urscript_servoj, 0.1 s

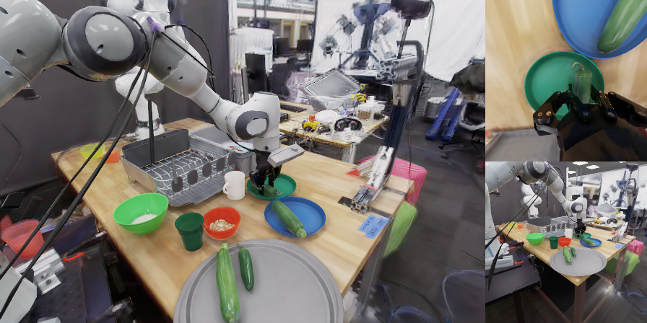R joints 11 57 -9 -79 12 135 -96, 722 46 19, 0 0 -100, -100 -5 0, 45. Camera 235 -518 497, 51 74 -44, 81 -59 -5
servoj([0.1927, 0.9862, -0.1633, -1.3824, 0.2009, 2.3532, -1.6794])
rq_move(126)

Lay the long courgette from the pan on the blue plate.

servoj([0.1935, 0.7992, -0.1832, -1.5919, 0.2005, 2.3557, -1.6833])
rq_move(45)
